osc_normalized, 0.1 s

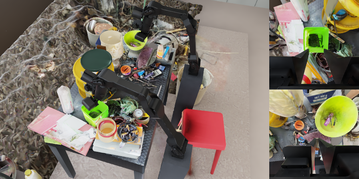R 375 -291 217, 23 1 -97, -12 -99 -3, 6. L 463 246 191, 28 -4 -96, -43 -90 -9, 43. Camera 79 850 1157, 18 -60 -78, -96 -29 0

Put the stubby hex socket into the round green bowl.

[0.004, -0.004, -0.005, 0.000, 0.000, 0.000, 1.00, 0.000, 0.000, 0.000, 0.000, 0.000, 0.000, 0.00]
